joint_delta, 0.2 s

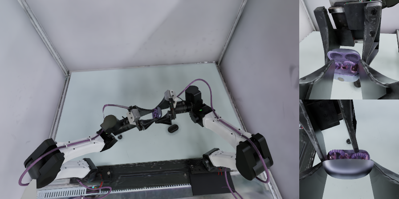R joints 24 68 41 7 -66 -17, 211 -47 227, -2 99 -14, 100 2 -2, 64. L joints -51 71 27 55 22 4, 196 -32 256, 29 -94 17, -94 -31 -13, 38. Camera -186 2 956, 56 -3 -83, -7 -100 -2

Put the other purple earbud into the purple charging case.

R500498501503507499459 L498498499499505497505
